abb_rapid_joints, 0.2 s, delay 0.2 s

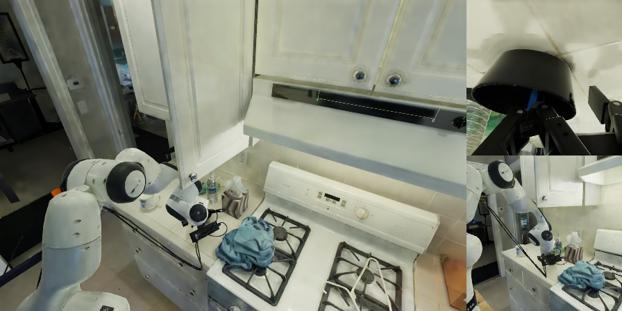R joints 24 29 -16 -125 106 151 -146, 595 115 33, 44 45 -77, -82 55 -15, 40. Camera -42 -447 956, 75 39 -54, 46 -89 0
MoveAbsJ [23.8,29.2,-16.1,-124.8,106.4,150.6,-146.0], vmax, fine, tool0;
g_MoveTo 40.0;

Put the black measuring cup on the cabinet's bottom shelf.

MoveAbsJ [23.4,30.2,-16.0,-124.5,107.2,149.5,-146.7], vmax, fine, tool0;
